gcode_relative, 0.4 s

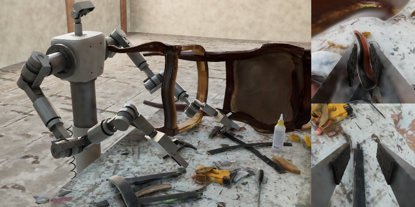R 712 -420 163, 63 23 -74, 61 -74 29, 38. L 841 356 22, 69 45 -56, 55 -83 1, 18. Camera 1027 -1615 874, -32 88 -34, 94 34 0

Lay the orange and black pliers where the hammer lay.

T1 G91 G1 X0.0 Y0.0 Z0.0 A0.0 B0.0 C0.0 S37.9
T2 G91 G1 X-1.3 Y-6.5 Z17.7 A0.0 B0.0 C0.0 S0.0
